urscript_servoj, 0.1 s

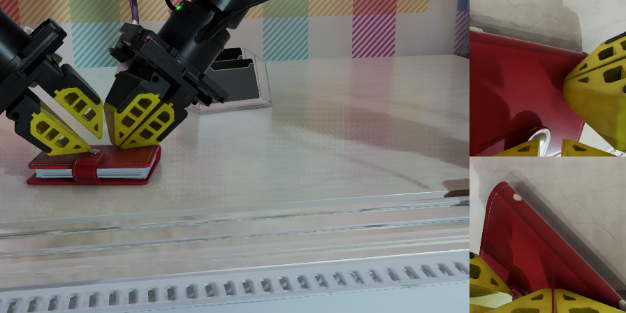R joints 53 112 61 -13 -34 42, 172 79 28, -23 62 -75, 25 -71 -66, 0. L joints -34 64 17 -11 29 -51, 145 109 39, 10 -66 -75, 12 -74 66, 10. Camera -390 60 180, 94 -14 -30, -15 -99 -1
servoj([0.9229, 1.9517, 1.0608, -0.2347, -0.6002, 0.7281]) # right
rq_move(255) # right
servoj([-0.5872, 1.1221, 0.2954, -0.1975, 0.5095, -0.8833]) # left
rq_move(226) # left

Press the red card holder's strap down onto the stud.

servoj([0.9245, 1.9546, 1.0596, -0.2455, -0.5836, 0.7263]) # right
rq_move(253) # right
servoj([-0.5778, 1.1512, 0.2680, -0.1459, 0.5247, -0.8777]) # left
